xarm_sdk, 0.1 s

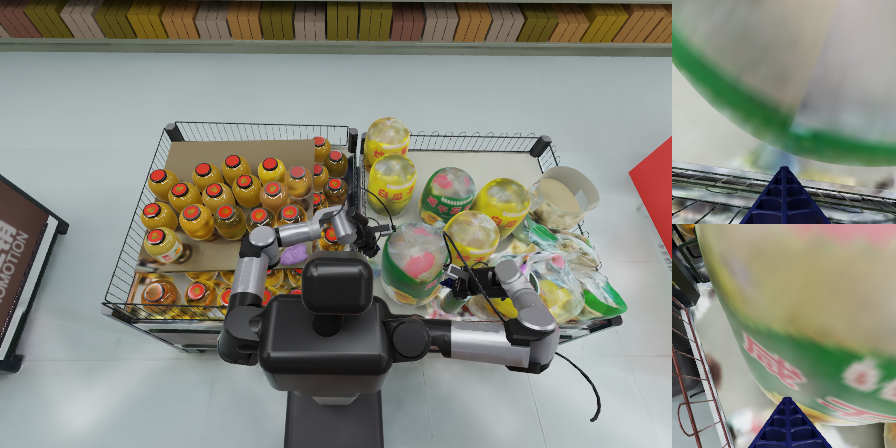R 254 -412 262, 24 57 -79, 94 -35 4, 0. L 392 -186 259, 8 -57 -82, -99 -15 0, 0. Camera -184 -25 1480, 49 1 -87, 2 -100 0
right.set_servo_cartesian([253.7, -412.4, 261.8, 177.0, -38.0, 71.5])
right.set_gripper_position(0)
left.set_servo_cartesian([391.5, -186.3, 258.6, 179.7, -35.1, -81.2])
left.set_gripper_position(0)

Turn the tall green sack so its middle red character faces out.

right.set_servo_cartesian([262.7, -422.1, 261.8, 175.6, -37.7, 73.4])
left.set_servo_cartesian([388.7, -183.3, 258.0, 179.6, -34.8, -81.1])
